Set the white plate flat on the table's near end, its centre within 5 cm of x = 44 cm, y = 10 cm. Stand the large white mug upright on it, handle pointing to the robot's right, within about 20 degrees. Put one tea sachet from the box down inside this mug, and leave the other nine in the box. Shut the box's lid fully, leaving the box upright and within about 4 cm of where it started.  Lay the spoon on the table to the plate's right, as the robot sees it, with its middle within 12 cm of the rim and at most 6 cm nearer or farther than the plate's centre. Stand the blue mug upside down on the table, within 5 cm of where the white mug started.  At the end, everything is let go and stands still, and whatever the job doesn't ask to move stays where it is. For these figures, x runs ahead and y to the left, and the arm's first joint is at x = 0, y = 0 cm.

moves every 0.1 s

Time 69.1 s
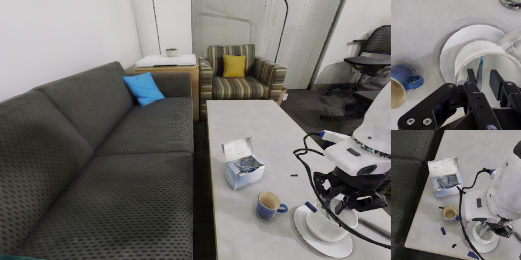C533 R585603309500600500582501442025e613437278

R509454484
R502439493500502499540
R495428502500503500540
R478440524501509501540
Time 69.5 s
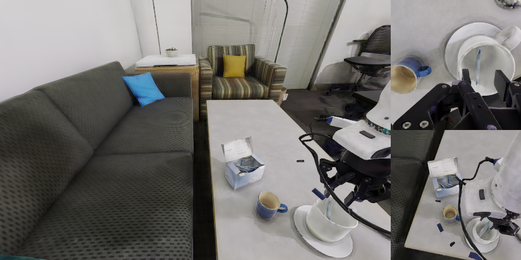C533 R583591310498600502580503441042e614427276

R466456541501513502540
R457475554501515503540
R451489561501515504532
R448498567502516504523
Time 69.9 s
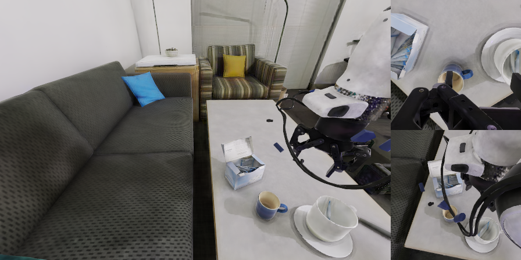C533 R570580327496600507571508430079e614424275

R447505570502517505514
R445509572502517504505
R443511573502517504500
R442511573502517504500
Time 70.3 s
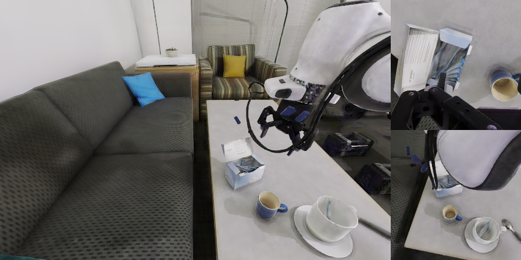C533 R556579345493599512560514421088e610432277

R443511573502517504500
R450514565502516504500
R458518557502514503500
R473524539500510502500
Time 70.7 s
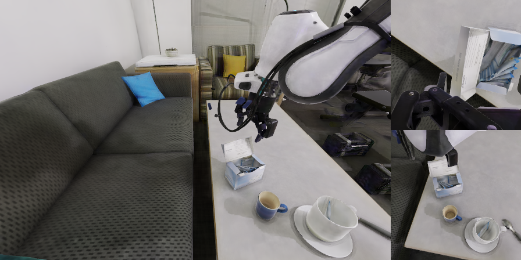C533 R540580364492598518548520414088e601448278

R486528524499506502500
R496523513498504502500
R501515508498503502500
R502507505497502501500
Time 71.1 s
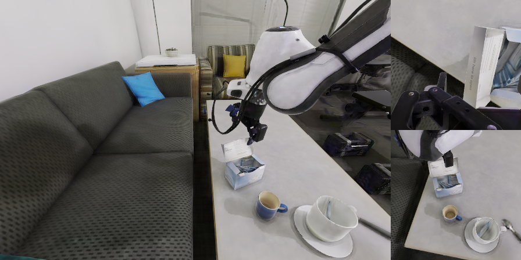C533 R537587369492598520544522413088e597459277

R501501503497502501500
R500500501497501501500
R500500499496501501500
R500501498497500501500
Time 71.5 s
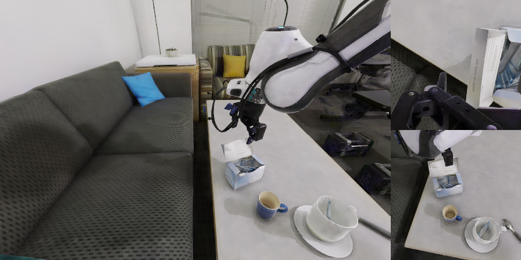C533 R537587370492598519542521412088e597461276

hold
R501502499
R502501500
hold
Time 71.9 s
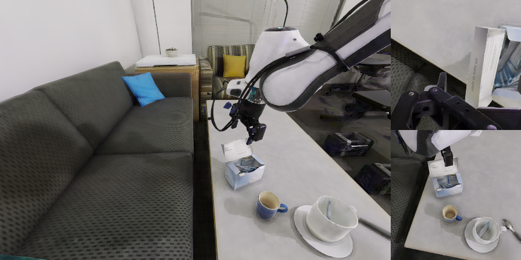C533 R536587370492598518543520412088e597461276

hold
hold
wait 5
R500508499
R500516499500501500500
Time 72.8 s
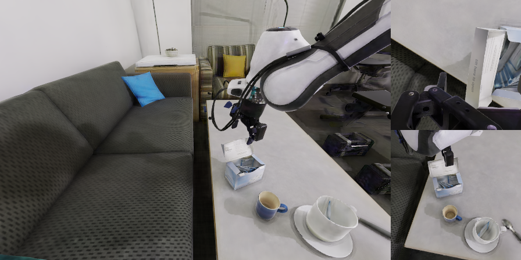C533 R537588370491598518543520412088e598462276

R501524499500502500500
R500530500
R499533502501503500500
R497534503501503500500
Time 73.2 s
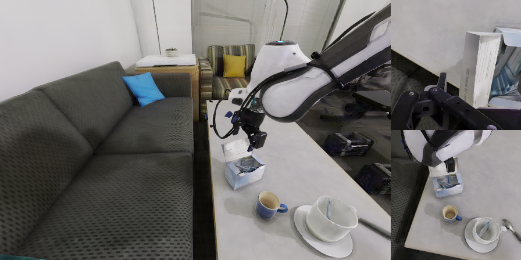C533 R538596368492598516541518411088e597469275

R496530504502503500500
R495526505502502499500
R496517506
R496509506
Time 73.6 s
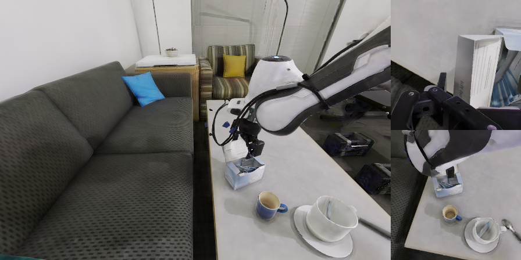C533 R538603368492598517539518410088e596478272

R499502500
R502498493
R504493487
R508488482
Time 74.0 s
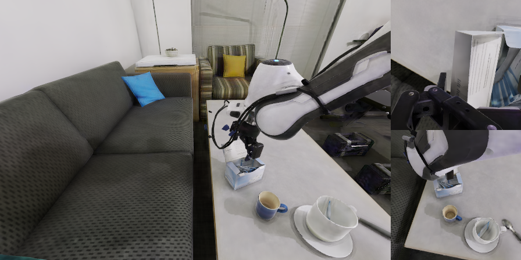C533 R537604366491598517540519410088e596477272

R512481480e502443514
R516477478e502438514
R519475474498502497500
R520474470496503497500
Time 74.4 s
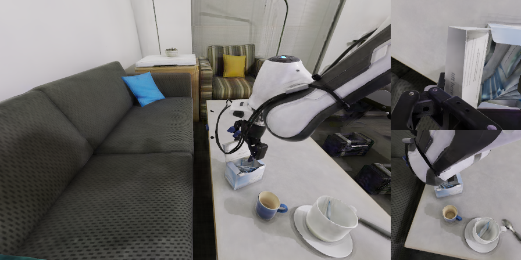C533 R539601362491598517541519411088e596467275

R520476465495503496500
R522479463494503496500
R523486461494503496500
R524492460495503497500
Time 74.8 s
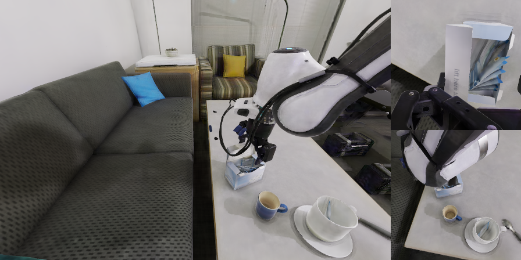C533 R542598354494599512541513410088e597458277

R524500461492502496500
R523506463490502495500
R520511470491503495500
R515513476492502496500
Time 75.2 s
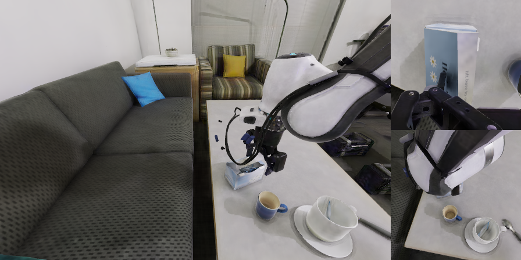C533 R548601344499600503540503408088e598455277

R509514483495501498500
R506517488
R504517492
R503516496
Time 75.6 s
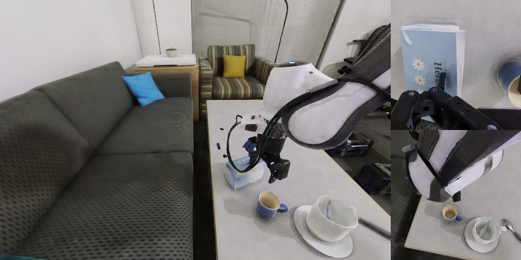C533 R549606340501600499540499408088e598457277

R502515501
R501514504
R501510505
R500507505
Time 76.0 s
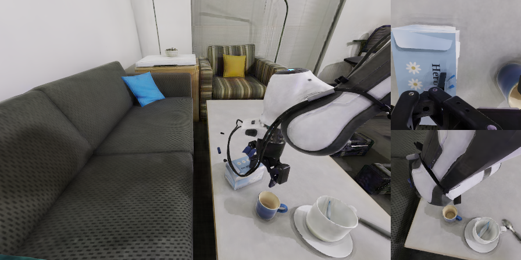C533 R550609339501600499540498408088e599460277

R500503505
R500502504
R500502504
R500502503
